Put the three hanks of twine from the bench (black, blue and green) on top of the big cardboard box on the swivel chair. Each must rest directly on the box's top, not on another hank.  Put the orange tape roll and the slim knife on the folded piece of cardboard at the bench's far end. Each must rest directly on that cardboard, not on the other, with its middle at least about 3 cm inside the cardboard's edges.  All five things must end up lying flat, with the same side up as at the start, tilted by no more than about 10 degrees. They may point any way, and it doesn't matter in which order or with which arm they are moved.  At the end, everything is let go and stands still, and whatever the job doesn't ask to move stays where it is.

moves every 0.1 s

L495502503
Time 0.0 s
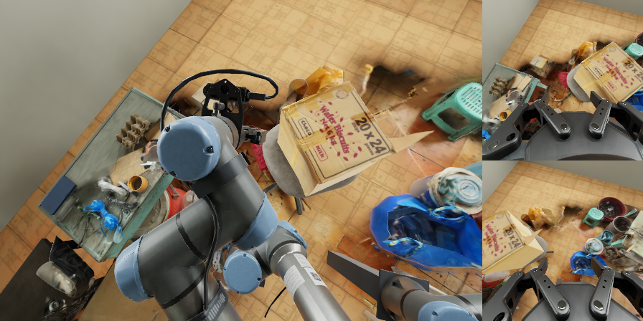C575 R655632267513588546597498476087 L485633304509589545598500480087

L482506510498497500500
L462514521496494500500
L441522530494490500500
L421532535493488500500
L405542536492485500500
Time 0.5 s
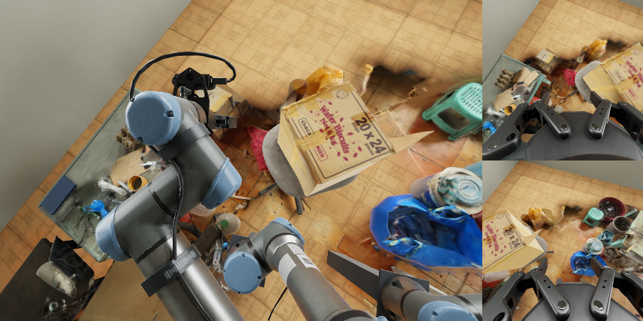C575 R655632267513588546597498476087 L462642315504592539600499492087

L390554532491484500500
L379566525490482499500
L372577513489482499500
L371588501488481498500
L418558496492488499500
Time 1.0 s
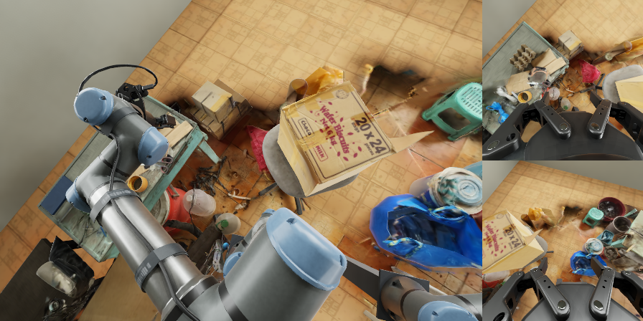C575 R655632267513588546597498476087 L408674323497597523598498520087

L421563488493488498500
L415574477492487498500
L426567479493488498500
L436567473493489498500
L436573466493488498500
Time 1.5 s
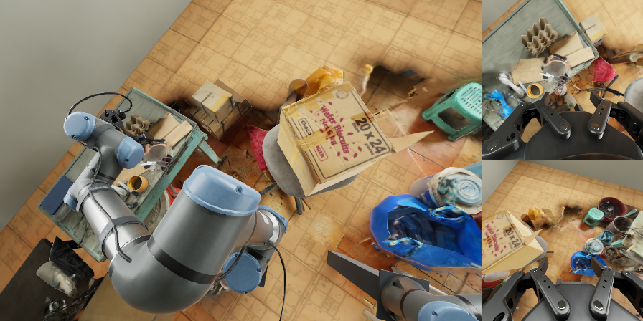C575 R655632267513588546597498476087 L381698317497599514594499534087

L421598450491485497500
L438586451492487497500
L454573456494490497500
L468556465495492498500
L482534478497495499500
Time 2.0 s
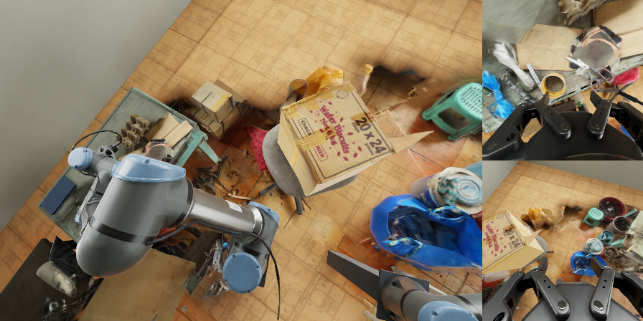C575 R655632267513588546597498476087 L353738295500600501585500552087

L492515490
L497503498
hold
hold
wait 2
L500507500500500500460
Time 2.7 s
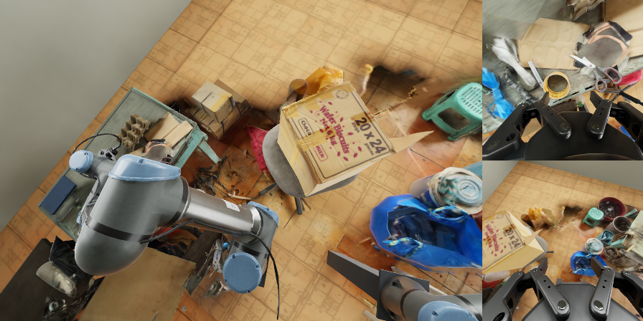C575 R655632267513588546597498476087 L351740294500600500584500554087

L500512500500500500460
L500517500500500500460
L501517500500500500465
L501516500500500500480
L502516500500500500489
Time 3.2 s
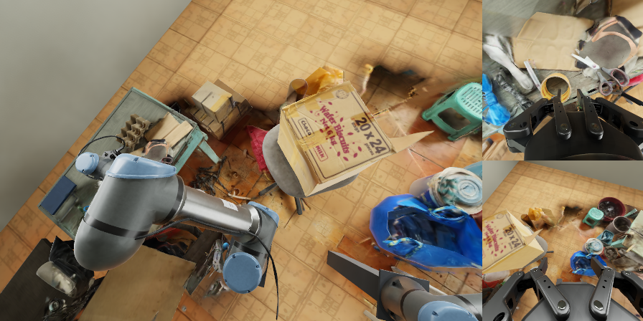C575 R655632267513588546597498476087 L351747294500600500584500554036

L502516500
L502517501
L501517501
L501516501
L501513500
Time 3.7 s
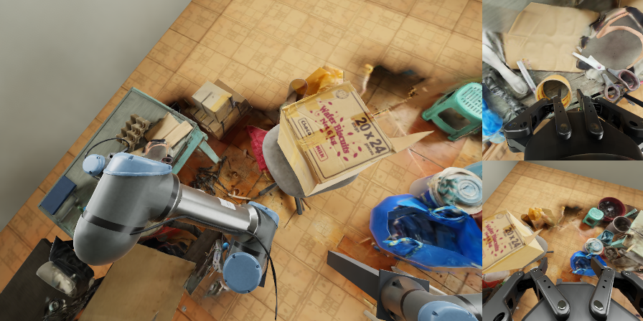C575 R655632267513588546597498476087 L351754294500600500584500554036

L501510500
L501508500
L501506500
L501503500500500500464
L501501500500500500464
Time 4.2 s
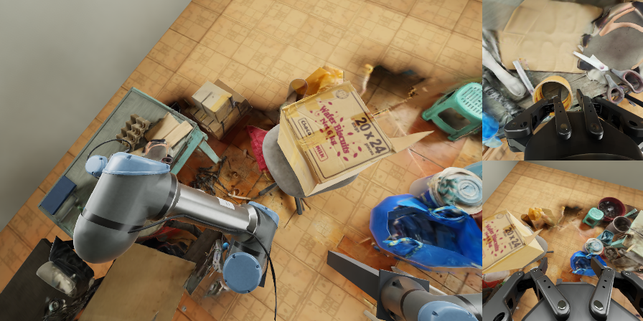C575 R655632267513588546597498476087 L351756294500600500584500554035

L501501500500500500465
L501501500500501500481
L501500500500501500494
L501500500500500500494
L501500500500500500494
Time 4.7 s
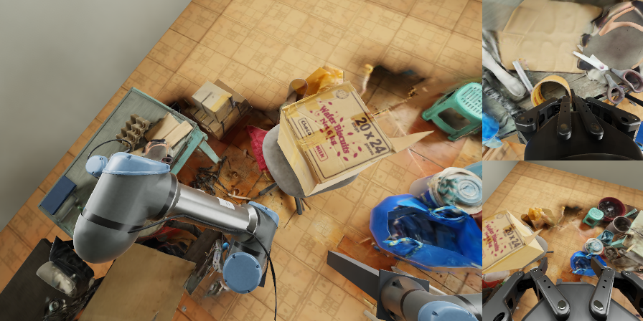C575 R655632267513588546597498476087 L351757294500600500585500553006

hold
hold
hold
hold
L501491500
L501482500
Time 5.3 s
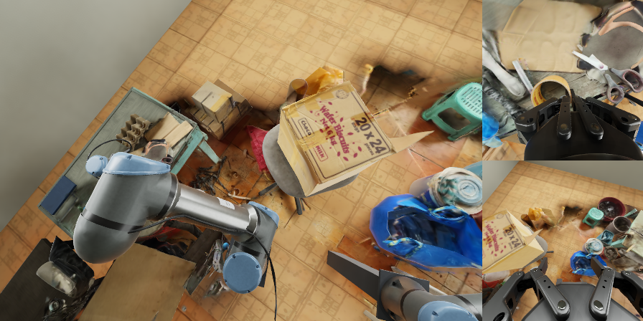C575 R655632267513588546597498476087 L352755294500600500585500553006

L500468500
L499461500
L499461501
L499466502
L499481502
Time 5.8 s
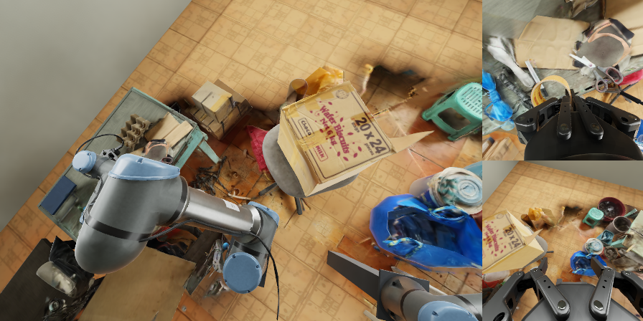C575 R655632267513588546597498476087 L352741294500600500585500553006

L499490502
L499498501
L499498501
L499498500
L499498500
hold
L505500515500502500494
L521503555500508500494
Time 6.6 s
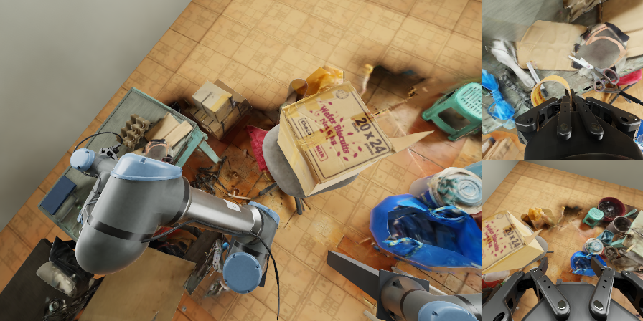C575 R655632267513588546597498476087 L353740298500600500586500552006

L548509605500515500494
L578514638500520499494
L559511595500514499494
L568511588500514500494
L572511580500514500494
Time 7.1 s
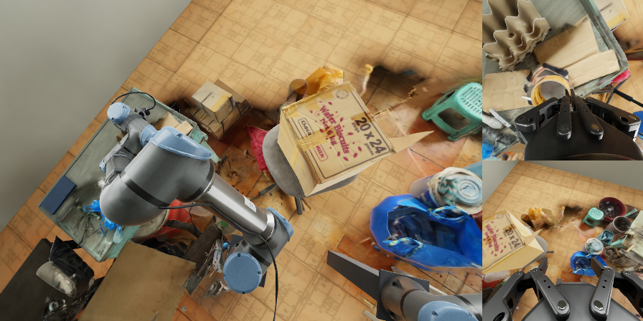C575 R655632267513588546597498476087 L381743344500600500595500530005

L578512582500514500494
L538507535499506499494
L510504508
L500502500
L500502499
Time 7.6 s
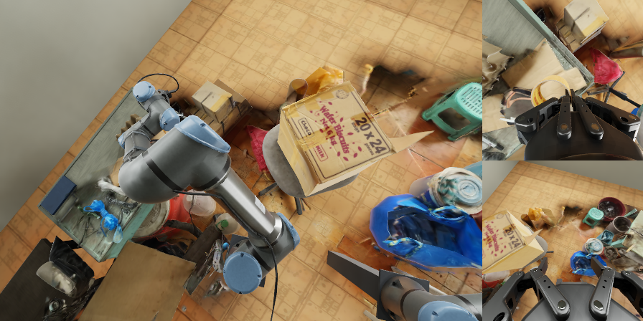C575 R655632267513588546597498476087 L395746359500600500598500521005

L501502499
L501502499
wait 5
L500506500
L500512500
L500516501
L500516501
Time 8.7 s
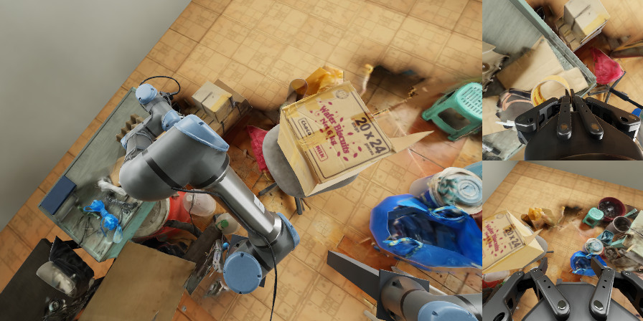C575 R655632267513588546597498476087 L395750358501600500598500521005

L500515501
L500512501
L500509500
L500506500
L500505500
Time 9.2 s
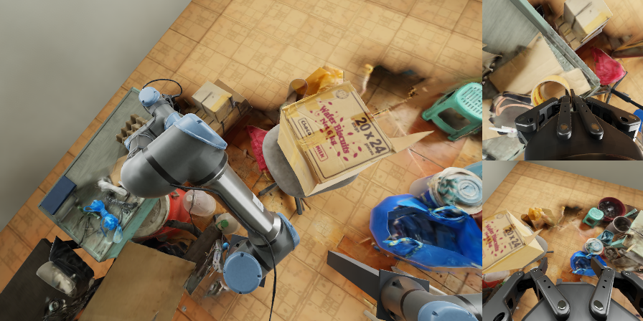C575 R655632267513588546597498476087 L395755359500600500598500521005

L500503500500500500527
L500501500500500500527
L500500500500500500527
L500500500500500500515
hold
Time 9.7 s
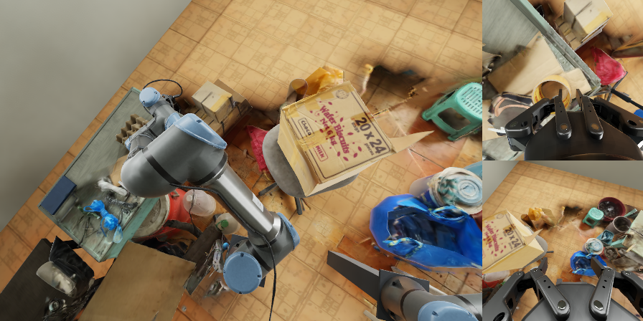C575 R655632267513588546597498476087 L395755359501600500598500521032

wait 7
L500491500
L500482500
L500468500
L499460501
L499460502
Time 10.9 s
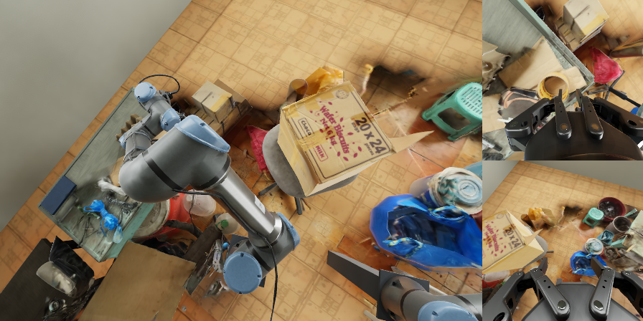C575 R655632267513588546597498476087 L396745358501600499598499521032

L499465502
L499480501
L499490501
L499498501
L499498501
L499498501
L499498501
L499498501
hold
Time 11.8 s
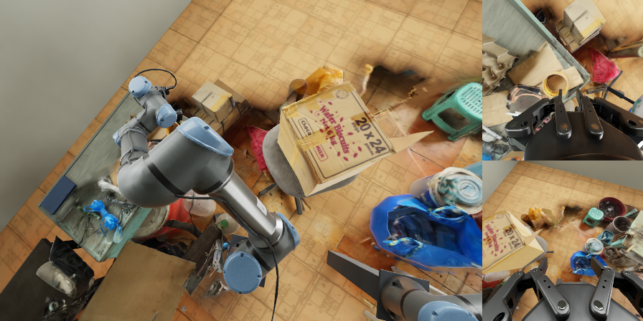C575 R655632267513588546597498476087 L395738359501600500598500521032

hold
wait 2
L491501493500498500500
L466504474500492500500
L433508444500483500500
L407513414500474500500
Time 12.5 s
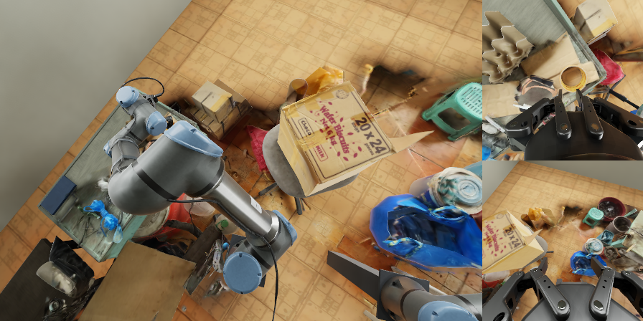C575 R655632267513588546597498476087 L380740346500600500594500534032

L397515390500469500500
L434510424500479500500
L440510416500479500500
L442511404500477500500
L449510414500479500500
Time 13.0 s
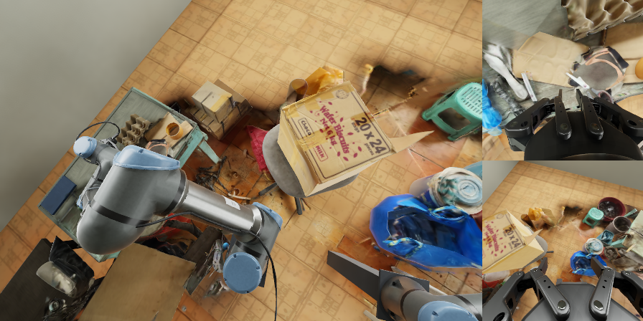C575 R655632267513588546597498476087 L346745303500600500574500568032

L463508425500482500500
L471507433500484500500
L472508431500484500500
L489504469500493500500
L498501493
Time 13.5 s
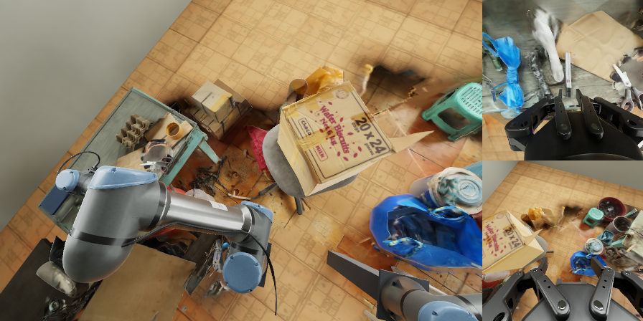C575 R655632267513588546597498476087 L335747280500600500559500581032

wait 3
L501506500500499500500
L502512501500497500500
L503518502500495500500
L504517502500496500500
L503517501
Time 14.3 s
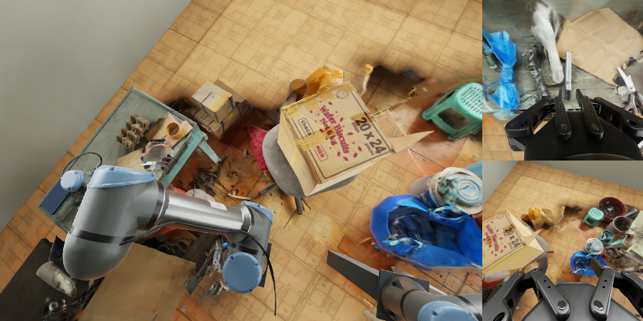C575 R655632267513588546597498476087 L335752281500600500555500583032

L502517500
L502520500
L502518500
L502516500
L502513500
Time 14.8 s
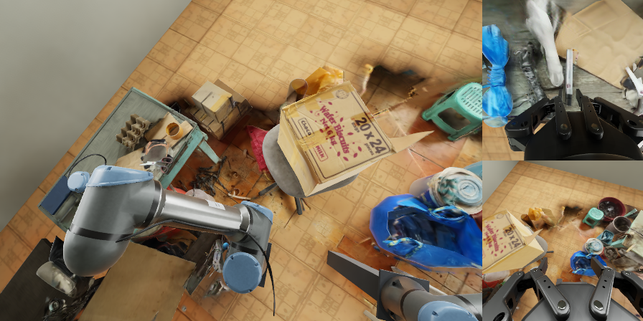C575 R655632267513588546597498476087 L335758281499600500555500583032

L502510500
L502507500
L502505500
L502504500
L501504500500500499468
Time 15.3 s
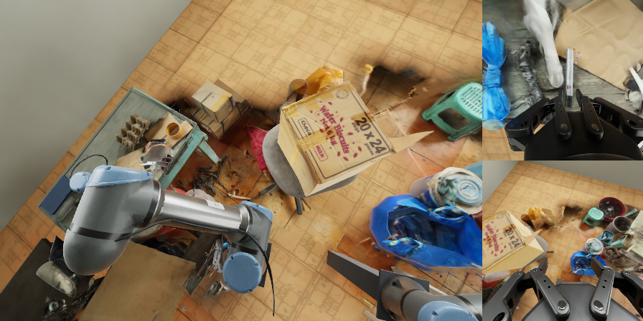C575 R655632267513588546597498476087 L335760281499600500555500583032

L502503500500500499468
L501503500500500499469
L501502500500500500482
L501502500500500500482
L501502500500500500482
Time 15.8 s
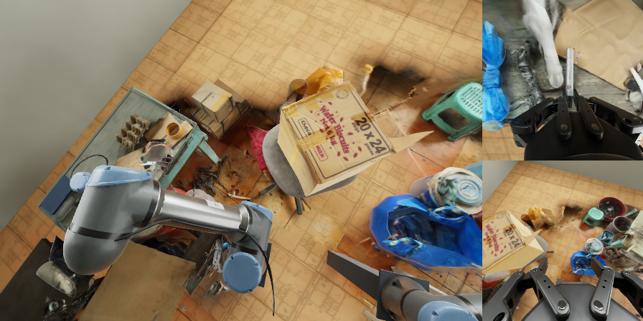C575 R655632267513588546597498476087 L335760281500600500555500583018

L501501500
L501501500
L501501500
L501502500
L501493500
L501483500
L501460500
L500443500
L500445502
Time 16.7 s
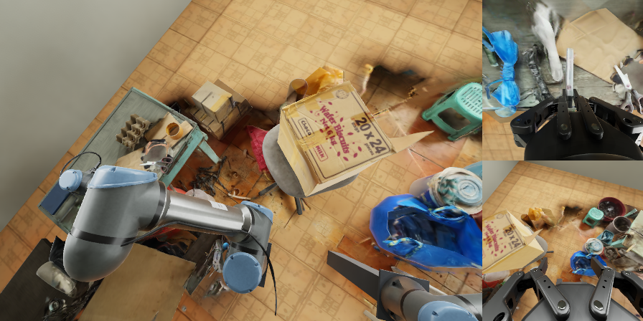C575 R655632267513588546597498476087 L336747280500600500555500583018

L500458505
L500479505
L500490503
L499498500
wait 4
L500499503500501500490
L500500510500506500490
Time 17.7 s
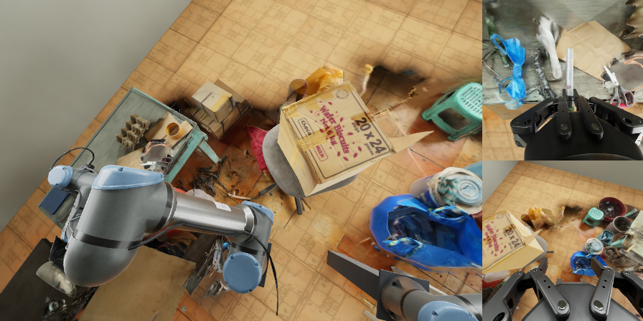C575 R655632267513588546597498476087 L336739282500600500556500583018

L501501521500513500490
L502503532500520500490
L504504541500526500490
L506505550500531499490
L509506557500536499490
